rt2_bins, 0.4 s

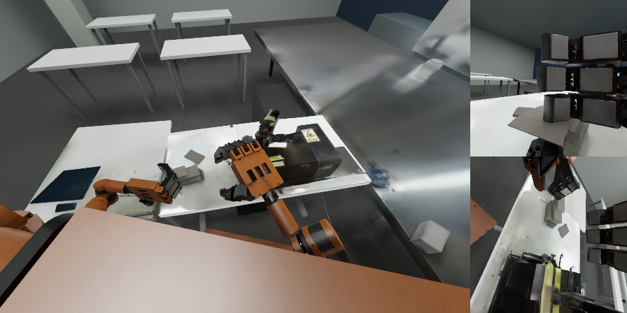R 357 109 220, -7 40 -91, -99 9 11, 85, tips -130 -40 142, -189 -138 129, -166 -168 126, -140 -193 114. L 417 390 79, 97 11 -21, 23 -65 73, 0, tips -139 71 116, -98 69 100, -69 87 98, -48 112 90. Base. Head 11 51. Camera 84 11 739, 59 13 -79, 19 -98 -2

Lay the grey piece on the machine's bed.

0 128 128 128 128 128 128 66 128 128 128 128 128 128 128 128 128 128 128 128 122 109 165 132 131 110 255 128 128 128 128 128 128 128 128 128 128 128 128 128 128 128 128 128
